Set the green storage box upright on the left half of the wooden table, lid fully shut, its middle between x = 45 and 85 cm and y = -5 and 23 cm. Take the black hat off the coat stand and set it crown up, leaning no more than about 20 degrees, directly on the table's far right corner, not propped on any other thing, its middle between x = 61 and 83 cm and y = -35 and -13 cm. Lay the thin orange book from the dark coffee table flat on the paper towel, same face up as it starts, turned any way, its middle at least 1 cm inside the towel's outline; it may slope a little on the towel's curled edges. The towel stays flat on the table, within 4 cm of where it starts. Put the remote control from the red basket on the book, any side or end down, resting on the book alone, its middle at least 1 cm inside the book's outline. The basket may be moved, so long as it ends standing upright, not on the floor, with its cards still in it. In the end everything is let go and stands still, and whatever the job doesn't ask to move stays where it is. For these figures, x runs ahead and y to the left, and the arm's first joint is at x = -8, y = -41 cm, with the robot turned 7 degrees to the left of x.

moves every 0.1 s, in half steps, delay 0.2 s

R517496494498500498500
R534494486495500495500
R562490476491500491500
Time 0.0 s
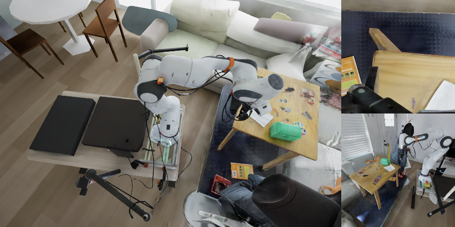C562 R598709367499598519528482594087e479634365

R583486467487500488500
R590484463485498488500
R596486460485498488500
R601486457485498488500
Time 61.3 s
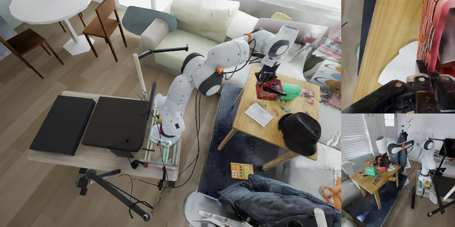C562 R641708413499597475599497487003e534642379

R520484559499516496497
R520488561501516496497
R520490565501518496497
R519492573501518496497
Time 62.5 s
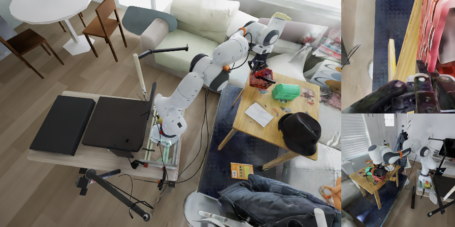C562 R642719446497597475598498478003e547657395

R521508495501512492497
R519502492501510490497
R517500490501510492497
R514502488501510492497
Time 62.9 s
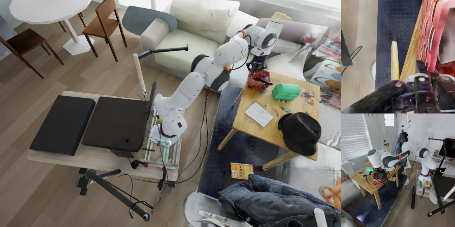C562 R642724448496597474597498477003e549659396

R514504488501508492497
R512510487501508492497
R512512485501508494497
R510512483501508494497
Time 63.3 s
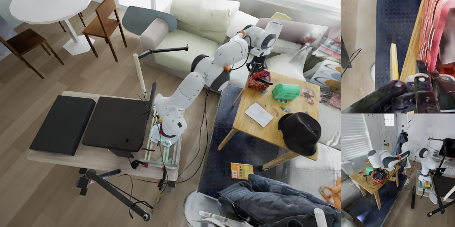C562 R643726449496597475597498476003e549659396

R508512483501508494497
R508510483501506496497
R508510483501506496497
R508508483501506496497
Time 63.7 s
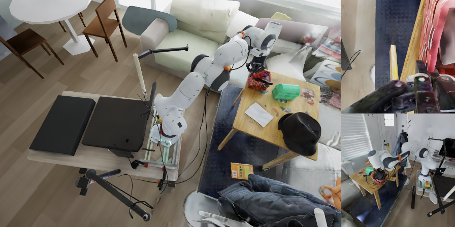C562 R643726449497597475597497476003e549659396

R508508483501506496497
R508508483501506496497
R508508483501506496497
R508508483501506496497
R508508483501506496497
R508508483501506496497
R508508483501506496497
R508508483501506496497
R508508483501506496497
R508500485501506496527
R510492487501506496527
R509472491501506496525
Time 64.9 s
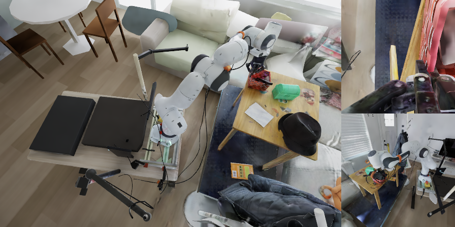C562 R643726449497597475597497476004e548659396

R512448498501506496515
R510418489501506496508
R507398479501506496500
R509412449500508500518
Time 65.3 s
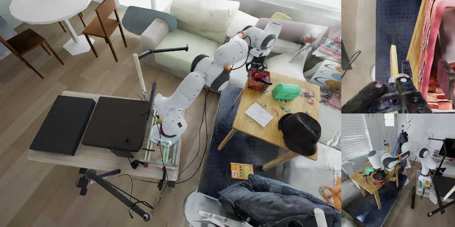C562 R642725449497597475597497476030e548659396

R509432420500508502516
R508452396499508506514
R506464408499508504500
R497472403499508506510
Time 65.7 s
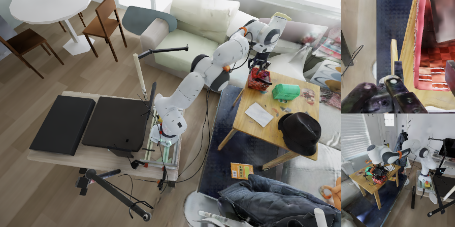C562 R643716445496597475597498474047e548658395

R489478398499508506510
R485480385499508506508
R485480399499508504500
R484480395501508504500
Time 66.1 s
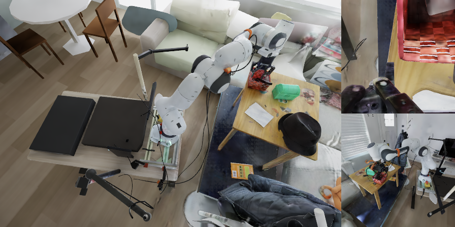C562 R644715434492596475596501472059e548656391

R482484395502508502500
R483486387504508503500
R485486403504506501500
R483488399504506501500
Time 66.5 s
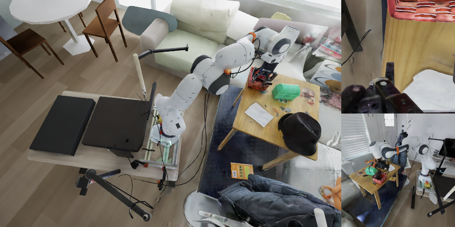C562 R643715421487596475595505470059e546652386

R481490397504506499500
R480492390504506499500
R482492405504506499500
R478492404504506499500
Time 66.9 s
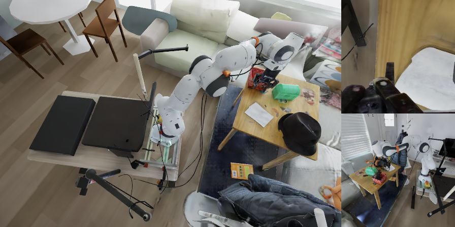C562 R642716409484596476595508469059e543648381

R477494402504506497500
R476498394504506497500
R478494408504506497500
R476496406504506497500
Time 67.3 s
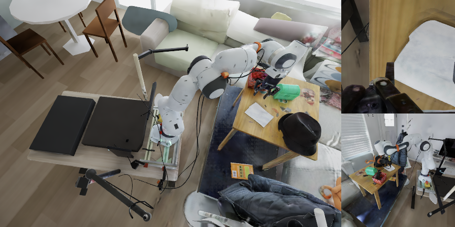C562 R640718397482595477594510467059e540645377

R474498404504506497500
R472502395504506497500
R476498410504506497500
R474500408505506495500
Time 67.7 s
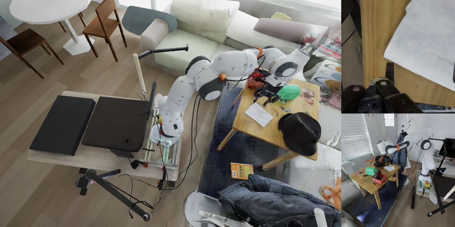C562 R637720385480595478593512466059e536642373

R472502407507506495500
R469506401507506495500
R471502413505506495500
R469506413505506495500
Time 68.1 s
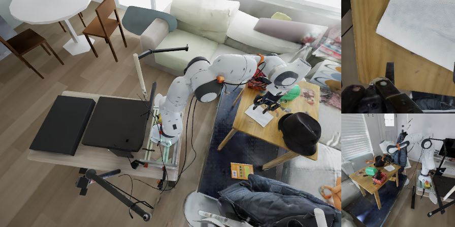C562 R635723373478595480593513465059e533640369

R467508413505504495500
R466512405505504493500
R471508417505504493500
R467510415505504493500
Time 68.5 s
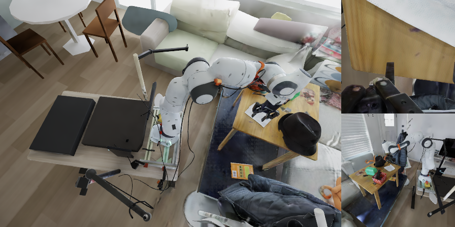C562 R631727362477596481592515463059e530639366

R465512413503504492500
R464518406503504492500
R468512419503504494500
R466516419503502494500
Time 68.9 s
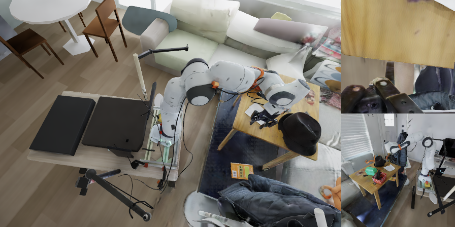C562 R628731351477596484592515463059e527637364

R467518417501502492500
R463524410501502492500
R466518421501502492500
R464520421499502494500
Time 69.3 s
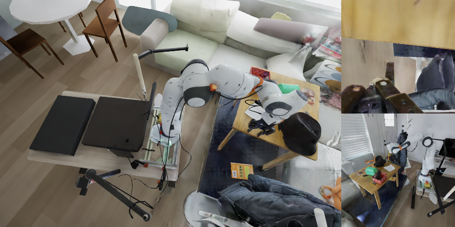C562 R624737341477596486591516462059e525637362

R462524418499502492500
R461530412499500492500
R466522423499500494500
R464526423497500494500
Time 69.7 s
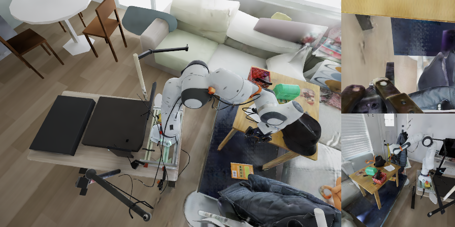C562 R620743332478597488591516462059e524636360

R464530423497500494500
R460538418497498494500
R465530427495498493500
R466536425495498495500
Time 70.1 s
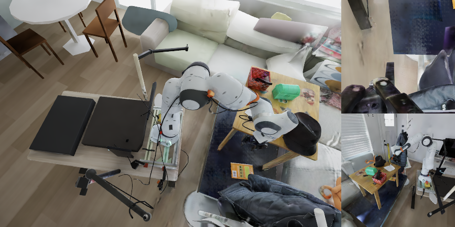C562 R615750324478597490591516461059e524636358

R467542427495498495500
R466552423495496495500
R471542430495496495500
R471548432492496497500
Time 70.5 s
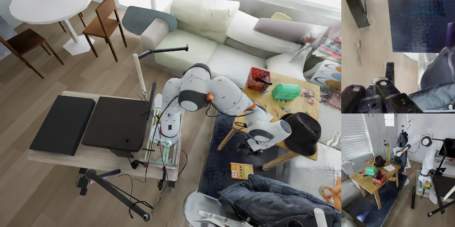C562 R611758316479597490591515462059e524637356

R472552434492496497500
R471562432492496497500
R476550440494496497500
R476554440492494497500
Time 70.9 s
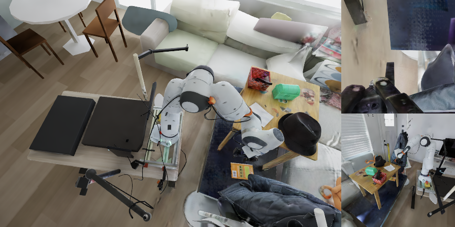C562 R606767310480597490592515463059e527638355

R477558443492494497500
R475568442492492497500
R479554449492494497500
R482560451492494497500
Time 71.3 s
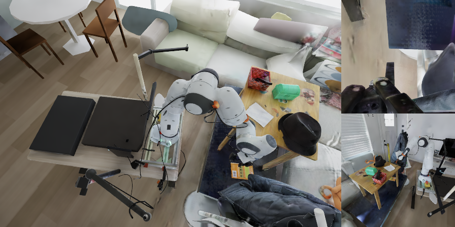C562 R603778305480597489592514465059e532640353

R486564454492492497500
R486574454492490497500
R488560456494492499500
R489564458494492499500
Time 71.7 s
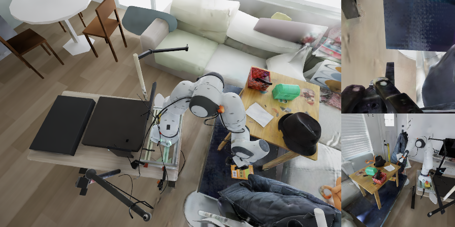C562 R600789301481597487593514467059e538644351

R495568459492492497500
R501576460492490497500
R503562464494492497500
R507566465494492497500
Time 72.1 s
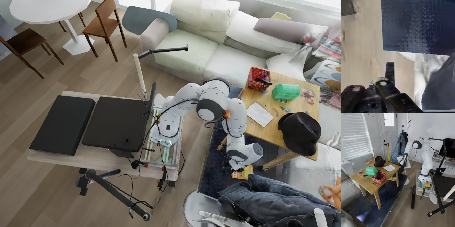C562 R598801299481597485594513469059e546649350

R517570466494490497500
R523578465495490495500
R525566467495492495500
R531570468497492496500
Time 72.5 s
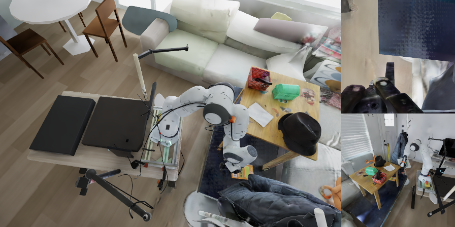C562 R596812297482597483595513472059e554656348

R536574469497492496500
R544580472497490496500
R540566471497492496500
R546570472497492496500
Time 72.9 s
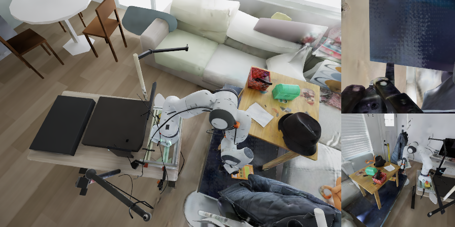C562 R598824297483597482596512476059e561665346

R552572473497494494500
R558578473499494494500
R552564473499496494500
R560566472499496494500
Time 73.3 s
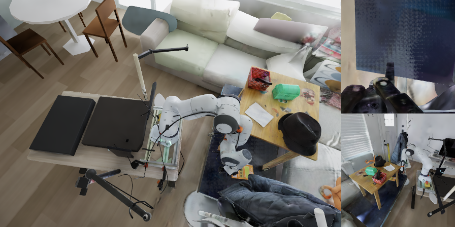C562 R602835296484597480597512480059e567675345

R568566471499494492500
R577570470499494492500
R566558470499494492500
R573556469499496494500
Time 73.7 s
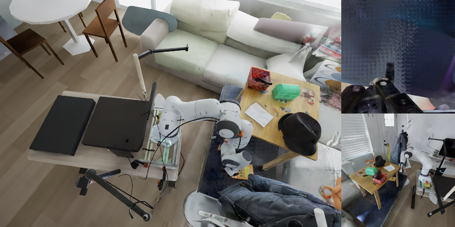C562 R607846296486597480598511482059e572685343

R581556466499496494500
R591558466499496494500
R577546466499496496500
R581542464499496496500
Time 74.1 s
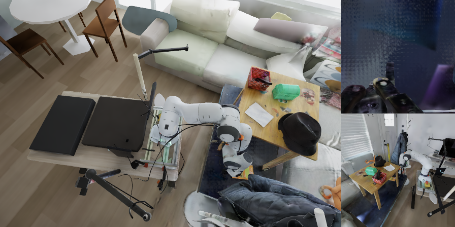C562 R615855295488597480598508485059e575695342

R588540463
R598538461501498496500
R586530463
R592526462501498496500
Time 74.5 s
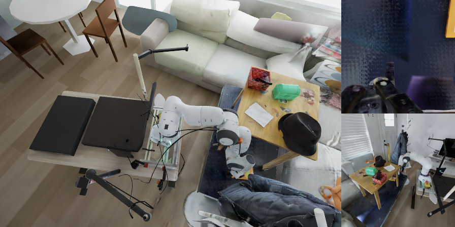C562 R625863293490597479599507487059e576706341

R596522460501498494500
R604520459501498494500
R586514463
R579508464501498494500
